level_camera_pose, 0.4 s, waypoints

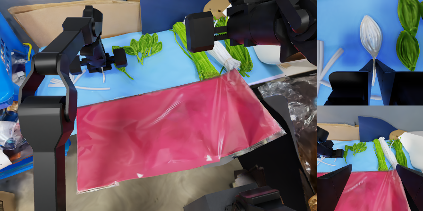R 130 277 348, -18 65 74, 97 0 23, 86. L -198 567 479, -6 96 27, 97 0 23, 3. Camera 581, 1 86 51, 100 -1 0
R533569337482565574597500523086 L450642370494596527597500523003

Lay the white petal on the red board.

L451637369494596527597500523000
